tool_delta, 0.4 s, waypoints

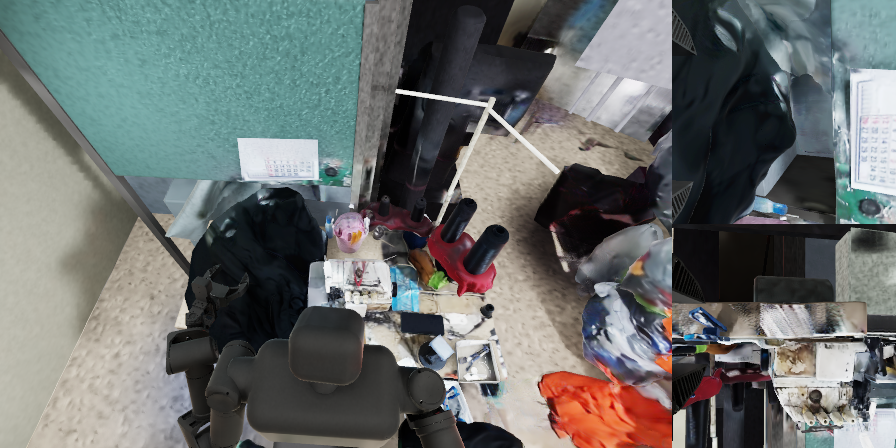R 294 1234 173, -21 3 98, -1 -100 3, 50. L -335 1044 522, 30 26 92, 95 0 -31, 94. Camera 1232, 1 83 56, 100 -1 0

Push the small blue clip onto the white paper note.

R502495503498500501499
